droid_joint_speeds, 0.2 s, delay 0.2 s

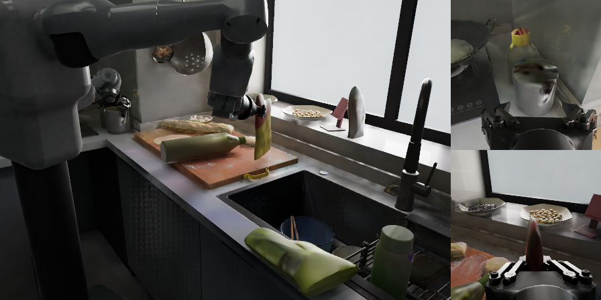R joints 46 28 -115 105 100 21 28, 650 -304 200, 92 11 -38, 12 -99 1, 19. L joints 45 -70 -16 -99 -60 31 -82, 566 388 131, 54 61 -58, 75 -66 0, 89. Camera -490 -921 553, 77 53 -35, 56 -83 0

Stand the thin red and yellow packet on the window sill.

[0.53, -0.68, -0.10, 0.08, -0.18, -0.56, -0.06, 1.00, 0.00, 0.00, 0.00, 0.00, 0.00, 0.00, 0.00, 0.00]
